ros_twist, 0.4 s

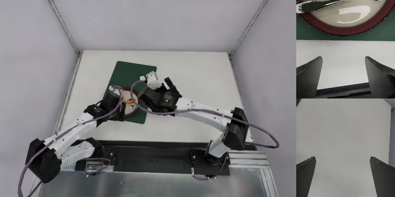R 278 -61 234, 89 -14 -43, 16 -80 57, 87. L 201 203 91, 54 -10 -84, -13 -99 4, 65. Camera -166 15 950, 49 2 -87, 3 -100 -1

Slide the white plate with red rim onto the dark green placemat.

right_twist: {linear: {x: 0.000, y: 0.000, z: 0.000}, angular: {x: 0.00, y: 0.00, z: 0.00}}
right_gripper: {position: 0.087}
left_twist: {linear: {x: -0.001, y: -0.009, z: -0.027}, angular: {x: 0.06, y: 0.09, z: -0.04}}
left_gripper: {position: 0.064}
